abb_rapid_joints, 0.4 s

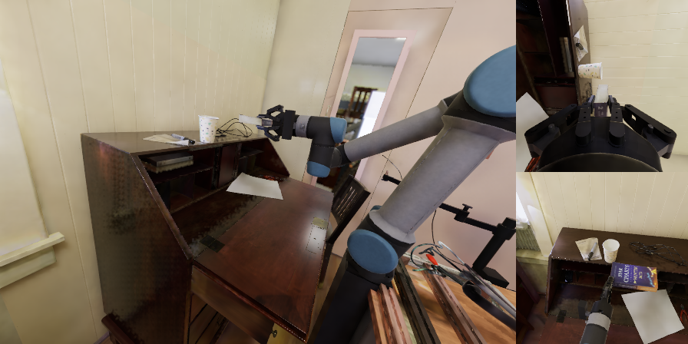R joints -199 -101 138 -212 -77 -91, 516 29 383, 99 -9 -9, 9 -1 100, 28. Camera 193 678 422, 39 -86 -32, -87 -46 17
MoveAbsJ [-198.6,-100.8,138.1,-212.1,-76.6,-91.2], vmax, fine, tool0;
g_MoveTo 28.3;

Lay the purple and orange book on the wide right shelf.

MoveAbsJ [-200.0,-101.9,139.5,-212.4,-75.2,-91.4], vmax, fine, tool0;
g_MoveTo 0.0;
